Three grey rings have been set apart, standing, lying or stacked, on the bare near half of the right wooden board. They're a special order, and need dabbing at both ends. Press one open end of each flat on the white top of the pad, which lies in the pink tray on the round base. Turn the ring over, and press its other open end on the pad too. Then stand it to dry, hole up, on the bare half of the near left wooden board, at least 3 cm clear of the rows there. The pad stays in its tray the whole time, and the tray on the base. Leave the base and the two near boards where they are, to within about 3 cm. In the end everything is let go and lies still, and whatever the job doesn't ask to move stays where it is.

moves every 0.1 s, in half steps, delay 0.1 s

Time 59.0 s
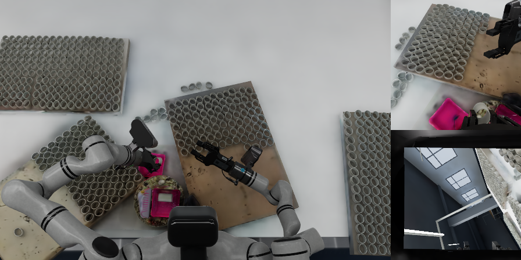C567 R500778351414478546461586468046e579770268 L466782340533593519550500413026e393716299

R506502499 L510542434482516543500
L510542434482516543500
L510542434480516544500e625520560
L511538440482514539500e618528544
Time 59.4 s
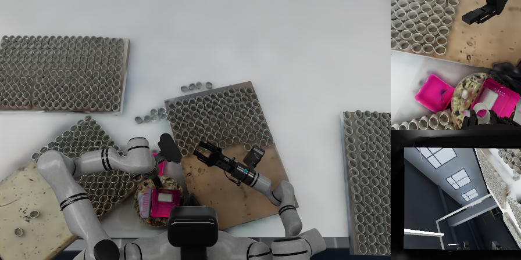C567 R502778351414478545461586468046e580770268 L466792325501600503542502409026e413713315

L511536442482512534500
L508526459488510523500
Re510494507 L506516473493506514500
Re510494507 L500506489497502508500
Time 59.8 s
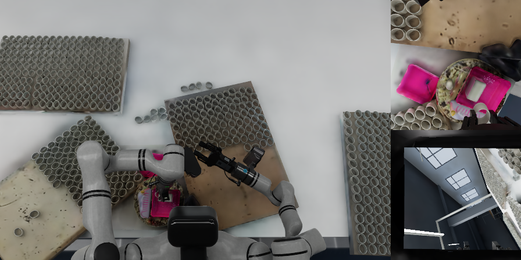C567 R502779350414478545461586468046e580770268 L468799314477597492534501406026e434718322

R502500504 L500502496
hold
hold
hold
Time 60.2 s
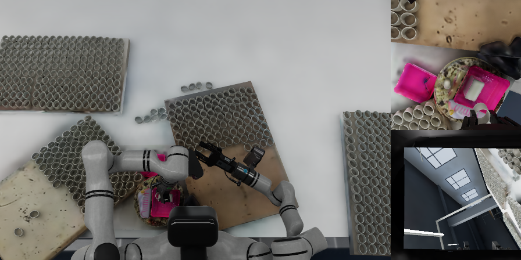C567 R502779351414478545461586468046e581770268 L468800313474596491533500406026e436719322

hold
hold
hold
L503510501
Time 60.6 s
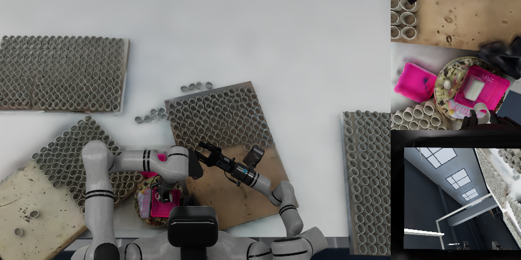C567 R502778350414478545461586468046e582770268 L468800313474596491533501406026e436719322

L505522502
L513540505
L516554506
L514548502
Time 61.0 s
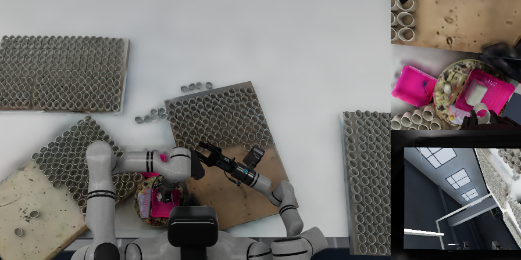C567 R502778350414478545461586468046e582770268 L469806314474596492533501406026e438721322

L509536500
L504528500
L502524499
L502516499
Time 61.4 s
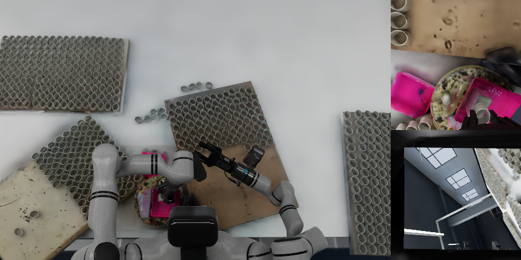C567 R502779350414478545461586468046e582770268 L470813315474596491533501406026e440726321

L502512499
L502508499
L502506499
L502504499
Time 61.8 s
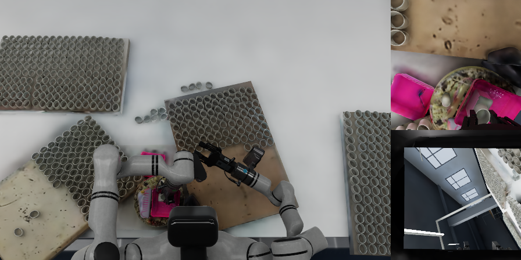C567 R502779350414478545461586468046e582770268 L470814315474596491533501406026e440726321

L502504499
L502504499
L502504499
L502504499
L502504499
L502504499
L502504499
L502504499
L502504499
L502504499
L502500499
L502496499
L499478498
L495462498
L472460495500496500500
L450462492502494499500
L419478486500490500500
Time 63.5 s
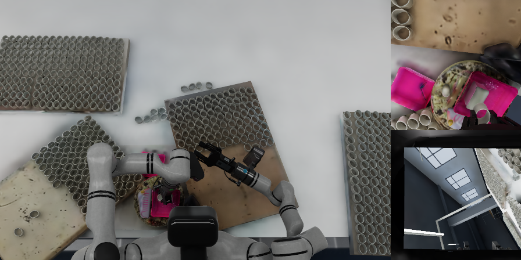C567 R502779350414478545461586468046e582770268 L469808314474596491534500406026e437724321

L400492481500486500500
L385500479500484500500
L385502477500484500500e381504444
L380504477500482500500e383502429
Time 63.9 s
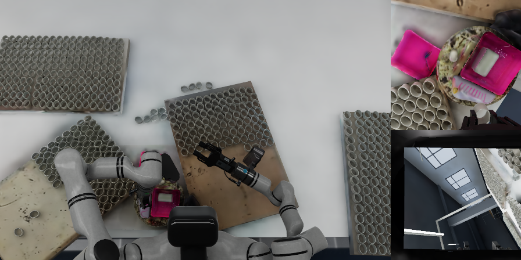C567 R502779350414478545461586468046e582770268 L447806309476596489542500409026e415721315

L379504473500482500500
L379504475501482502500
L379504475501482502500
L379502473501482502500
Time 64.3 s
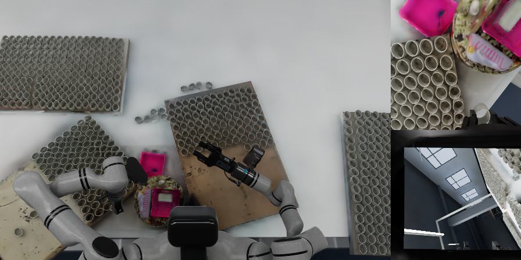C567 R502779350414478545461586468046e582770268 L424807304478596486551499414026e393718298

L376502472501482502500
L376504472502482504500e454466391
L376506472502482504500e469470400
L380514466499482503500
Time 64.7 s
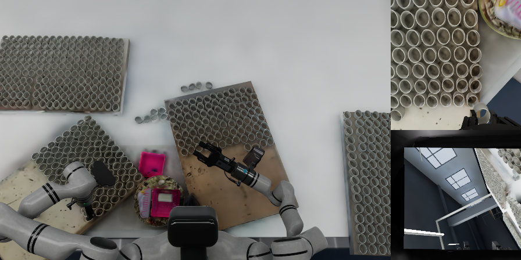C567 R502779350414478545461586468046e582770268 L399807299479596484559500419026e382711277

L381518468501482502500
L386524470501482502500
L388528469499482503500
L400532472500486500500
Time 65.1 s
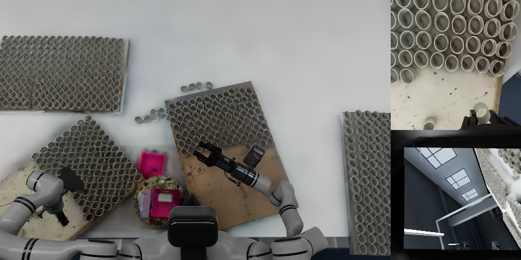C567 R502779350414478545461586468046e582770268 L375812294480596482568500426026e379707264

L411538476500486500500e498534477
L439542481500488500500e499542487
L463544486499494498500
L484538494
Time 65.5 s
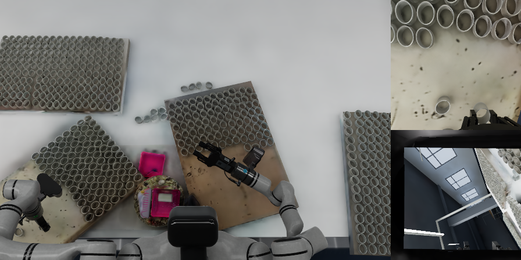C567 R502779350414478545461586468046e582770268 L358819289481596480573500432026e379713260

L496530500
L502520505
L501510502
L499504503
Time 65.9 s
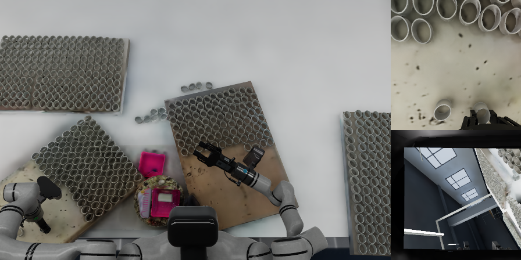C567 R502779350414478545461586468046e582770268 L357825289482596480574499433026e379717261

hold
hold
hold
L499500503501500502514
L499500503501500502513
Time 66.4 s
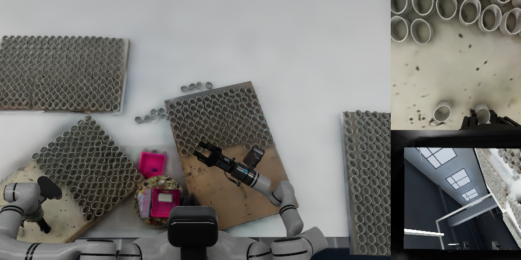C567 R502779350414478545461586468046e582770268 L357825289482596480574500433028e379717261

L500500500502500499509
hold
hold
hold
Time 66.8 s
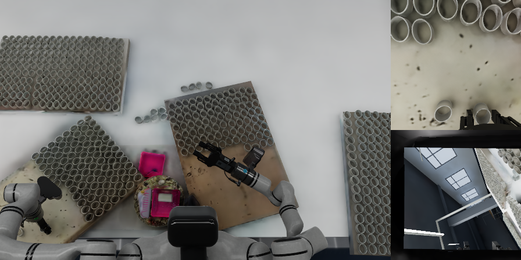C567 R502779350414478545461586468046e582770268 L357825289482596480574500432038e379717261

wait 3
L501498502
L501496502
L507470506
L511446510
L509428516
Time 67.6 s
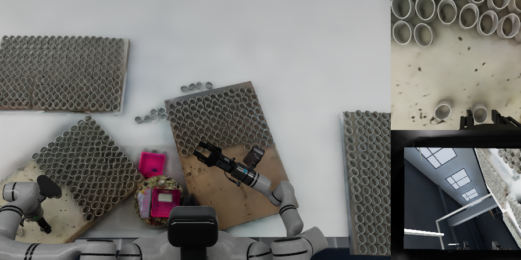C567 R502779350414478545461586468046e582770268 L359821290482597481574500433038e379714260

L509420516
L507436515
L504454509
L503478503
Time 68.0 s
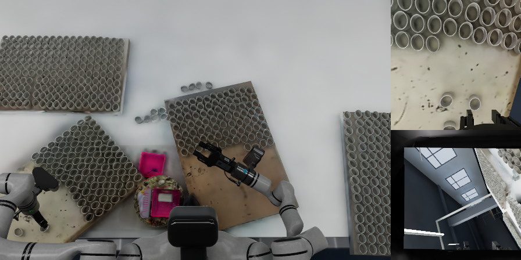C567 R502779350414478545461586468046e582770268 L361808293482596481574500433038e379706261

L499492503
L500500500
hold
hold
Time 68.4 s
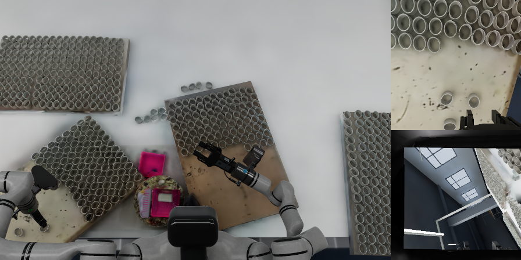C567 R502779350414478545461586468046e582770268 L361806293482596481574500433038e379704261

hold
hold
hold
hold
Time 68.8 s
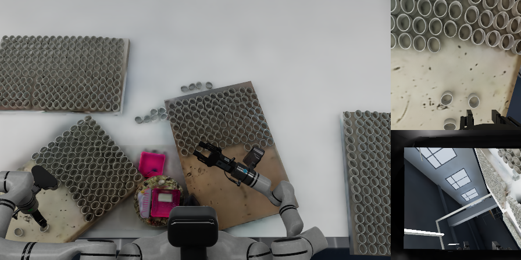C567 R502779350414478545461586468046e582770268 L361806293482596481574500433038e379704261

hold
hold
hold
hold
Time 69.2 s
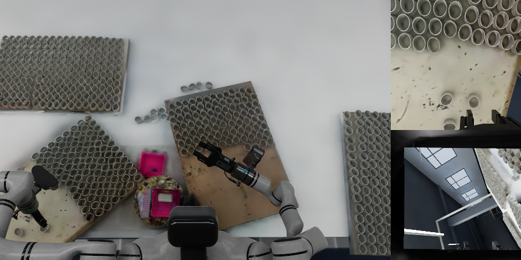C567 R502779350414478545461586468046e582770268 L361806293482596481574500433038e379704261

hold
hold
hold
hold
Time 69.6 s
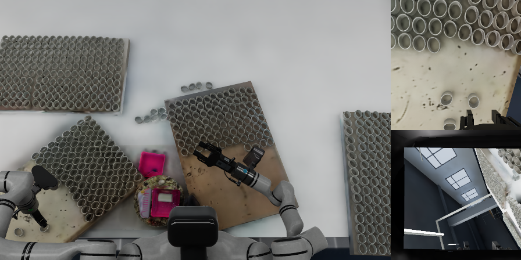C567 R502779350414478545461586468046e582770268 L361806293482596481574500433038e379704261

done
